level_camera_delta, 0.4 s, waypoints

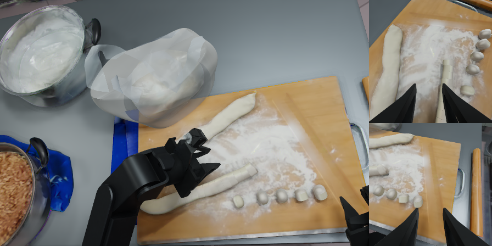R 132 630 94, -24 62 75, 95 0 30, 34. L -123 646 191, 61 71 35, 50 -1 -87, 36. Camera 747, -25 89 38, 96 27 0

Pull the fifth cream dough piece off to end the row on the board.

R501497499501500500501 L500498501501500499501
